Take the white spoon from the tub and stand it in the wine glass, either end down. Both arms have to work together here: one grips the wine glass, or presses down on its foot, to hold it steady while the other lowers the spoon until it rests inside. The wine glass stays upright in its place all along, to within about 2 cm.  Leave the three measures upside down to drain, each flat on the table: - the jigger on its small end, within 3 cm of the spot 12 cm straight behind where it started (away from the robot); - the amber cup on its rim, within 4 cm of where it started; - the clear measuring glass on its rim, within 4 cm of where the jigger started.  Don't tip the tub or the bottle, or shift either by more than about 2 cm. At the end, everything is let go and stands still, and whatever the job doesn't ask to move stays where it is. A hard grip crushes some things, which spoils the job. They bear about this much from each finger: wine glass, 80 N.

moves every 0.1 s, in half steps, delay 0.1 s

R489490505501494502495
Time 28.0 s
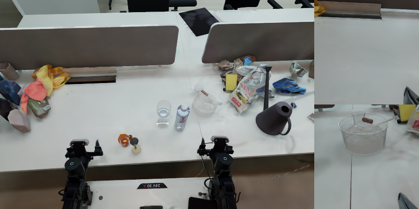C557 R572725339502529596600503497088 L415721337495525597600498506088

R477482507502488504495
R448464515505474507487
R425454522506464508489
R400462524500452511484
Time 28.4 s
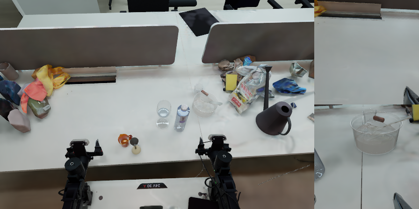C557 R563723341488532594599506511074 L415721337495525597600498506088

R385472521496446512488
R376486510492442512489
R375494502490440513494
R374502493491440510500
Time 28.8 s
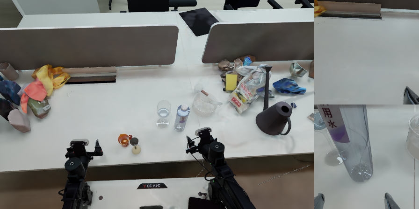C557 R544723343457538582590513541059 L415721337495525597600498506088

R372502488493440509500
R375498486503442507500
R377494486510444509500
R380490482522444511500
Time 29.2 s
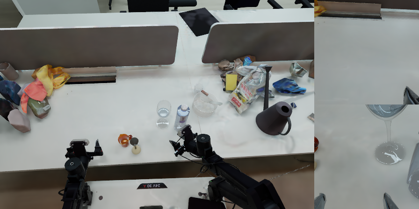C557 R518727340426541553564521574057 L415721337495525597600498506088

R383488479531444511500
R388488470538446514500
R392490464539448516500
R414490464533458517500
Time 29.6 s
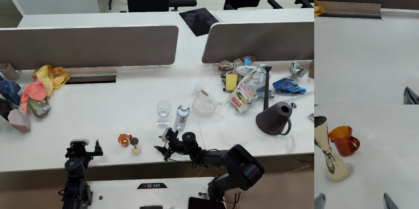C557 R499729335410531532537512592057 L415721337495525597600498506088

R434492465528466515500
R462492477517480510500
R481490486509488507500
R492490497504496505500
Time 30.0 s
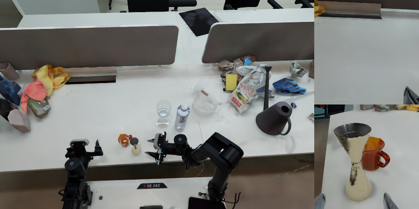C557 R489730330404522518519501598057 L415721337495525597600498506088

R497492497
R497494499
R497494499
R497494499
R497494499
R499494498
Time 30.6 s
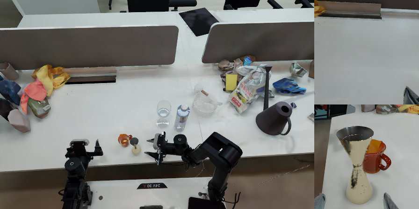C557 R488730330404521517518500598057 L415721337495525597600498506088

R499496498
hold
R492498501
R484498504
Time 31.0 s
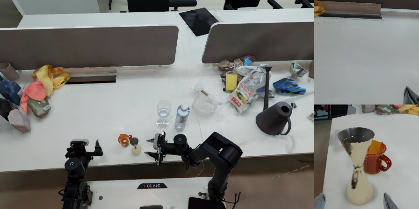C557 R488729329403520517517500599057 L415721337495525597600498506088

R467502509
R456508514
R451510513
R451514513499502498500
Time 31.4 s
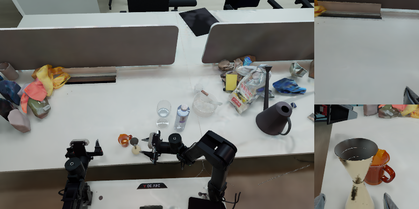C557 R479729331403519516516499599057 L415721337495525597600498506088

R461516510
R471514508
R485508506497504499475
R496506506497504499475
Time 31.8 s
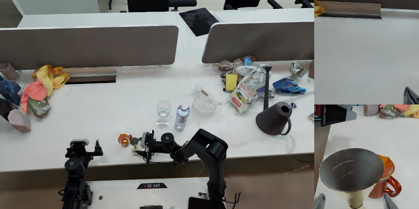C557 R473730332403519515515499599051 L415721337495525597600498506088

R500504506499504498463
R502504504500502500474
R502504504499502498488
R502504504499502498488
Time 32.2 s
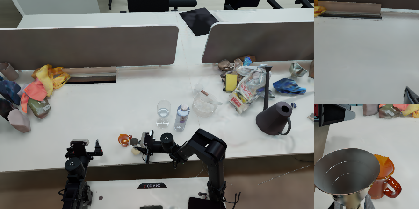C557 R473731332403519516516499599020 L415721337495525597600498506088

R502504504499502498488
R503504503
R503504501
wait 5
R500496500 L513490501500508500500
R500488500 L528480504501516502500
R502468499496502502490 L563456506504536505495
R502450499493502503490 L592436508505552507495
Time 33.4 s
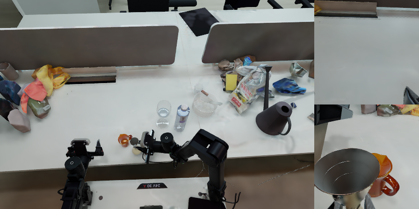C557 R474730332404522518518501598020 L421719338504527596600499496086

R507442501474510511490 L620422503510568509493
R512446504456518514490 L636420498511578511500
R519460509431530522490 L642422487515582511500
R521468513414536527490 L641420479519582509500
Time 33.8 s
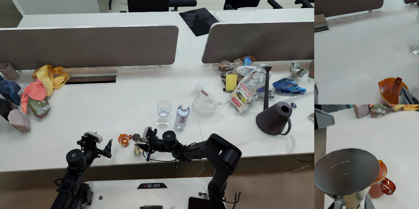C557 R477722333405522524530527592020 L446706338547525585587505451080

R518474517405540532490 L631424472520578507500
R512472519404542540490 L623426467521574504500
R512474519403542544490 L593442468520558502500
R513468521406542550490 L567454473517542499500
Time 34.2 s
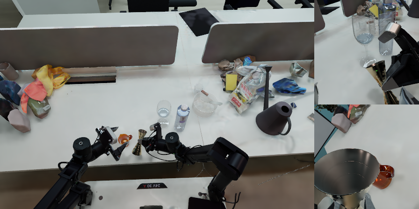C557 R481721336411525538541579546020 L469695332580521557555514418080

R515454522409542557490 L533472484511522500500
R519446520412540560490 L512482493506510500500
R523434519415538567490 L503490497
R524432516417536573490 L503494497
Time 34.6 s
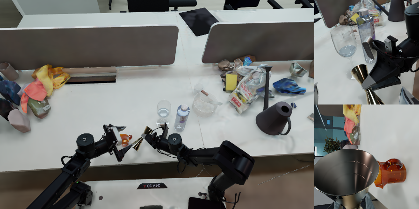C557 R486714340416521550515598485020 L473692331584519550548517414080

R524436512429528568490 L503494497
R521436509442522563490 L501494497
R513448505463514546490 L502494499
R509462505479508533490 L502496499
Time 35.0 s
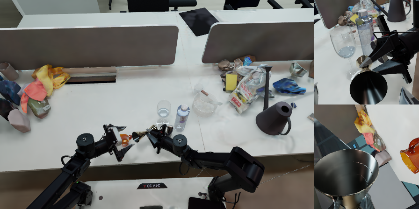C557 R490708342419515557480585450020 L474692331585519550547517413080

R500474500492502518490
R497474499500500511490
R496474502504500509490
R496478500503498507490
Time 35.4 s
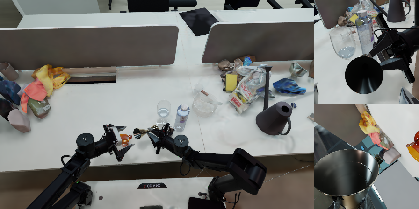C557 R491706342420513559472578444021 L474692331585519550547518413080

R496478500505498507490
R496480500505498507490
R496480502505500507490
R496484500504500505490
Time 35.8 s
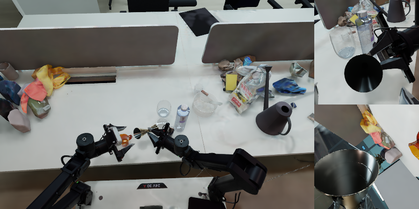C557 R491705342420512559471578445021 L474691331585519550547518413080

R497492499
hold
hold
hold
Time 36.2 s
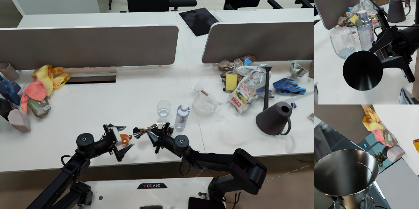C557 R491704342420510559470579446021 L474691331585518550547518413080

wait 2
L503500503
L509502505
L521506513502498499500
L530508520502494499500
L533508523503494497500
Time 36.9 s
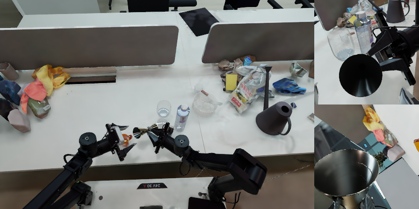C557 R491704342420510559470579446021 L478692332585518549546519413080

L533510523501494497500
L522508517501494497500
L511504511
L505502507499496498482
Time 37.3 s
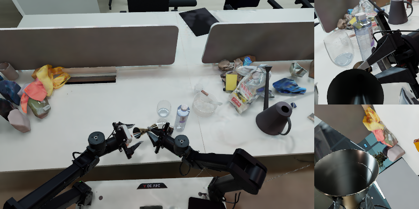C557 R491704342420510559470579446021 L483693335584516551548520415080

L502504504497496499482
L499504503497498499464
L497504503498498501472
L498504501498500501484
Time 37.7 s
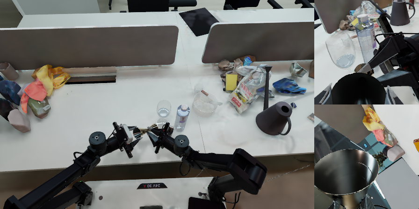C557 R491704342420510559470579446021 L483693335584516552549520415051

L497506499498500501484
L497504499498500501484
L500504500
L500504500
L500504500
L500504500
L500504500
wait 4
R500498500500500500531
R502498499500500500531
R515498489500500500521 L496498502
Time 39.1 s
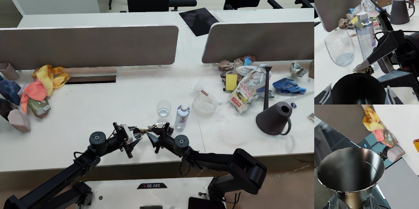C557 R491704342420510559470579446038 L483695335584518551548518414051

R527498482 L494486502
R529512466497498493505 L485486506503498497490
R524524453495494487505 L477490512499498498490
R489548446492490471514 L472492531487492501490
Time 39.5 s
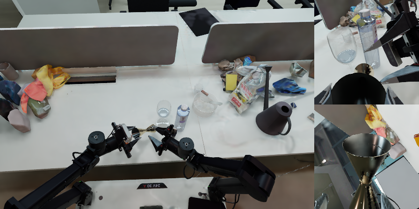C557 R496702336419509558471579446054 L480695337583519553550517415051

R458564444491488458512 L473488546477486503490
R430576451497488441517 L486480566467478503490
R418580458502490430511 L496482580458472504490
R423574475510494425512 L499476587460470503490
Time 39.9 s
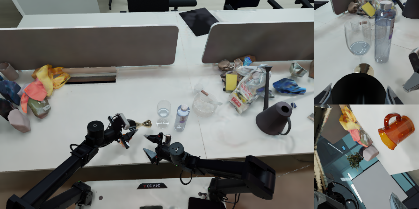C557 R482712326421535550501583444076 L477693349575533558561501421051

R438568491514498423508 L498470585465470504490
R454556508520500423500 L501468577471474508490
R465550514524500421500 L504470572472476511490
R478550515530494416500 L503506555470478521490
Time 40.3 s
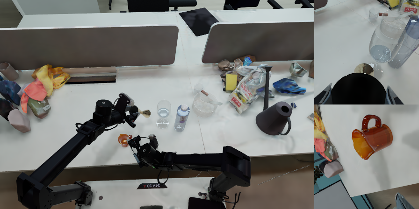C557 R469719326438558553535581452083 L478689364564548561573489432051

R489550511534488410500 L503540538465480530490
R500546504536482403500 L492586508458484541490
R507538501538478398500 L479610487455486549490
R513526501536478399500 L472614475461490546490
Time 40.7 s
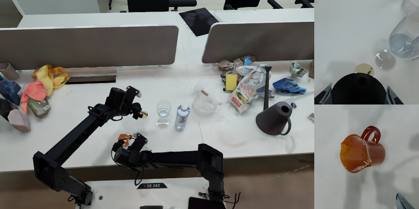C557 R462725327467571563576559473083 L477700370544574552582491444051

R519516503535480401500 L472604473468492539490
R520500511533490417500 L478574483484494524490
R519488516532496431500 L486556493493496514490
R517480519527504454500 L496532500
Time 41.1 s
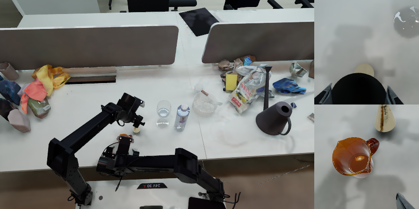C557 R459728328499565576599512491083 L472721364522591536586499449051

R516480517522506469500 L500518506
R515484511514506481500 L502508506
R516488507510504487500 L498510501
R514492503507502491500 L497508497
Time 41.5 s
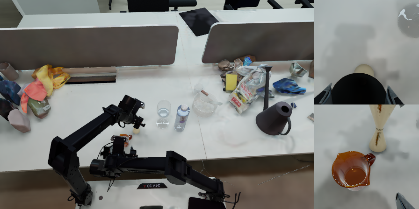C557 R459726330507558581599502489083 L473722366523589538586500449051

R512494504506502493500 L496508495
R512496502504500494500 L496508495
R512494502503500492500 L496508495
R509496501504500494500 L496508495
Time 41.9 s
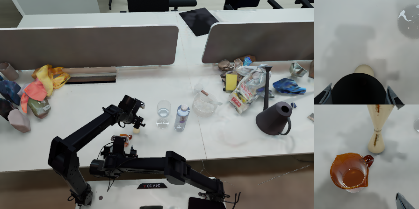C557 R460726330508557581599501489083 L473722366523589539586500449051

R505496502 L496508495
L496508495
L494508496
L494508496
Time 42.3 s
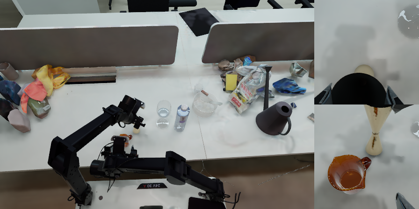C557 R460725330509556582599500489083 L473722366523589539586500449051

L496508495
R498504505 L496506495496500502527
R494508511 L495504493496500502527
R487518527 L494488490498500501519
R482526540 L496466491
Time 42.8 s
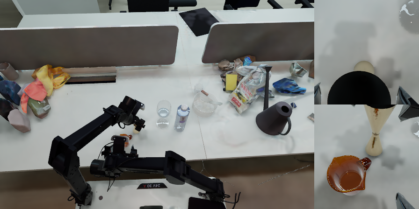C557 R460727332510556582599499489083 L472724364521591536586500449076

R483532548 L487434490507498497500
R488532550 L477412492511496495500
R493528542 L454396504520490490500
R494526533 L431394517527484487500
